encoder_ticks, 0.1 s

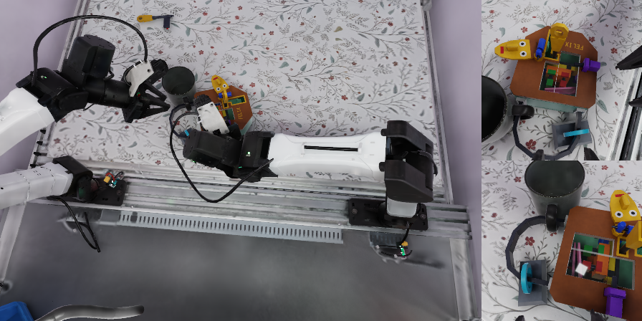R joints 84 112 85 -28 35 42, 145 74 138, 63 41 -67, 52 -85 -3, 44. L joints -30 58 45 -36 30 18, 192 188 180, 23 -71 -67, -89 -43 15, 26. Camera -154 -21 854, 31 2 -95, 8 -100 1
3002,3324,3018,1727,2447,2526,44,1706,2709,2555,1634,2388,2252,26

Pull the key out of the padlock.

2948,3319,3092,1584,2450,2586,45,1635,2733,2530,1676,2252,2084,27
